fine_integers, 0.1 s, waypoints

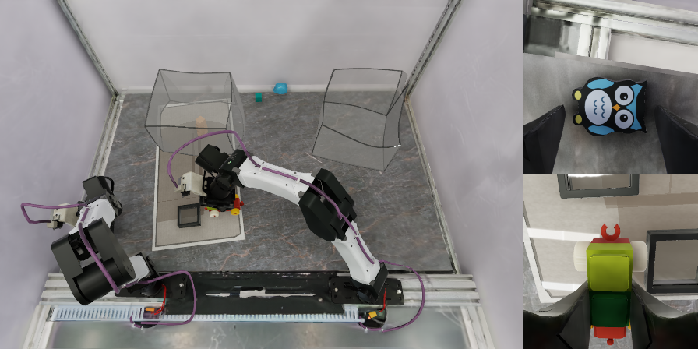R 233 123 59, -6 44 -90, 99 11 -1, 32. L 136 492 25, -15 68 -72, 98 19 -2, 84. Camera -167 -24 966, 49 2 -87, 3 -100 -1
23339,12262,5904,-18461,-20552,-4192,3153,13601,49206,2539,-15796,-18945,-6161,8410

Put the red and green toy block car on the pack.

23250,13222,5307,-17763,-20539,-4676,0,13621,49208,2564,-15798,-18888,-6231,8480
